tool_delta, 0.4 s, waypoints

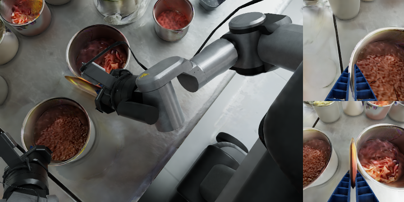R -149 702 214, -62 73 30, 43 0 90, 7. L -345 741 43, -41 77 49, 77 0 63, 7. Camera 847, 0 97 25, 100 0 0

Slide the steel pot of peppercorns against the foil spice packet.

R500500500500500500493 L505505505503500501493
